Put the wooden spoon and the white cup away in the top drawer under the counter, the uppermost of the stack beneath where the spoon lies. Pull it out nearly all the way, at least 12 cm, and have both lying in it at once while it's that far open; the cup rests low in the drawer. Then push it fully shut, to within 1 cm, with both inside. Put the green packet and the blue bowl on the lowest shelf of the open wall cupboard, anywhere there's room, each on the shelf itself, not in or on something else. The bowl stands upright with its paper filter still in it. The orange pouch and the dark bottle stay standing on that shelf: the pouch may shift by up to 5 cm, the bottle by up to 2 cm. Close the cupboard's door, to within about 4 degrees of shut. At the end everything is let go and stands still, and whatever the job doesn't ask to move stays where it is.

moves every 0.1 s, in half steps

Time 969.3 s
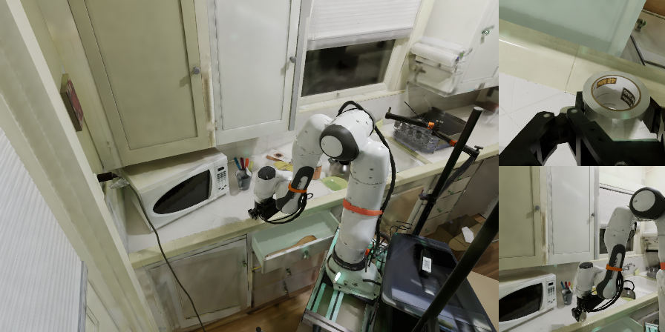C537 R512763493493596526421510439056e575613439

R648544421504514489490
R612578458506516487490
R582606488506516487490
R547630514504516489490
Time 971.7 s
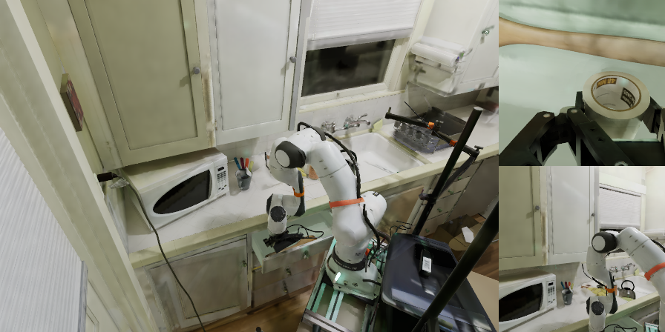C537 R534818494503596529412516456056e548649474

hold
hold
hold
hold
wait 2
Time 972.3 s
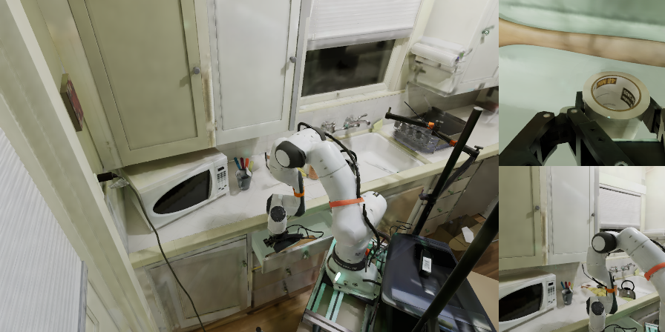C537 R534818494503596529412516456056e548649474

R500498500500498500514
R500498500500498500512
R500498500500498500512
R500498500500500500506
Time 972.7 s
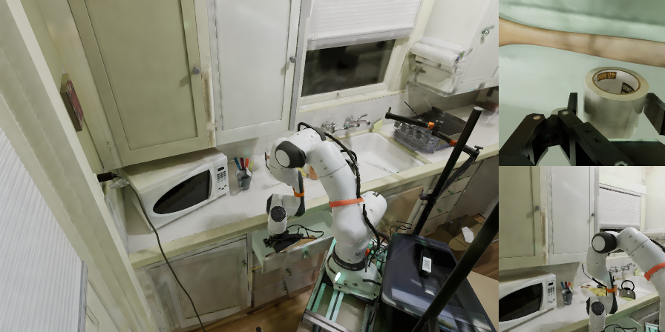C537 R534818494503596529412516455068e548649474

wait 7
R502470489
R501442479
R505400465
R507366450
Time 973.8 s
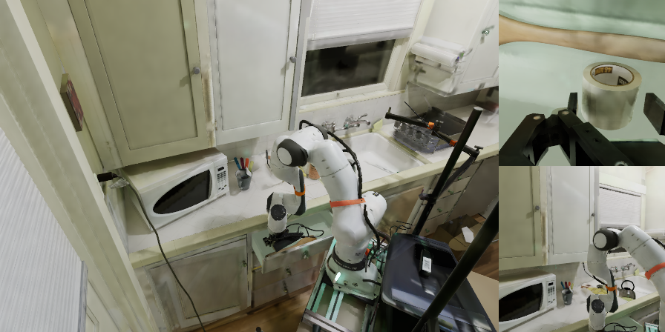C537 R534814493502596529412516456068e549646472

R515348437501500498460
R522342425502500497460
R531376409505502491460
R541414396507506485460
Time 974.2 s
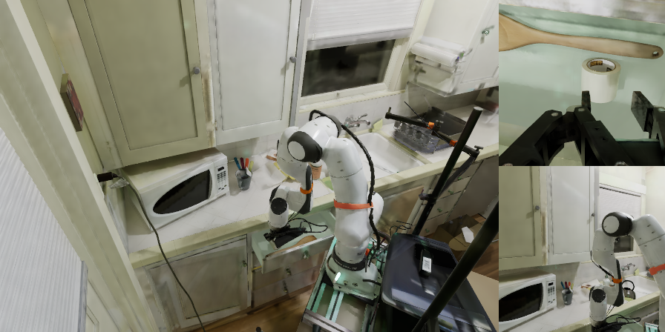C537 R534795483505595530411518457041e556628457

R547446395509506482460
R554474399511506478464
R552492403512506479473
R547500410512506479483
